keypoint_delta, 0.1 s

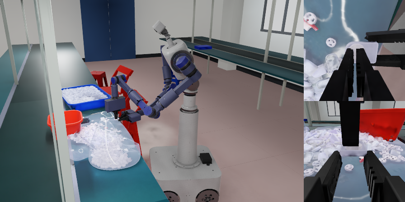R -246 813 1828, -80 1 -60, -60 -1 80, 21. L -264 790 1811, 0 100 0, 81 0 59, 3. Base. Camera 872, 0 34 94, 100 0 0

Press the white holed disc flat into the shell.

R500498499488498517512498483 L495487502529501518472501480
